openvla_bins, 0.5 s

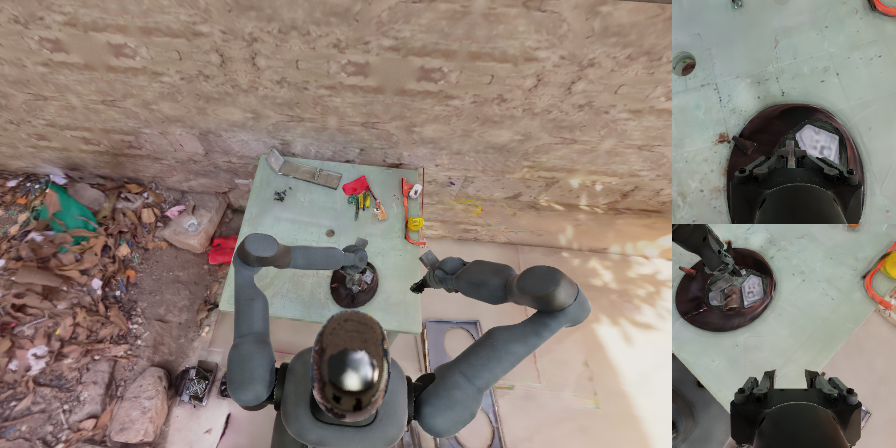R 302 239 1378, -17 31 93, 80 -51 32, 39. L 85 198 1513, 8 28 96, 92 34 -18, 10. Camera 1430, 2 -51 -86

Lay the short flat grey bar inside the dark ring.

128 128 128 128 128 128 94 128 132 135 128 128 128 0
